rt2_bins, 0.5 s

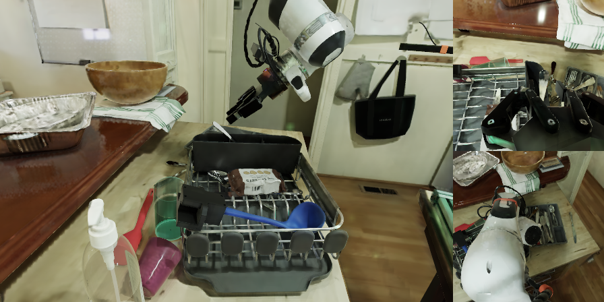R 664 -21 219, 68 29 -67, 40 -92 0, 42. Camera 396 604 454, 36 -82 -45, -91 -42 4

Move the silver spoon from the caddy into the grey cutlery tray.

0 141 132 116 129 128 131 126
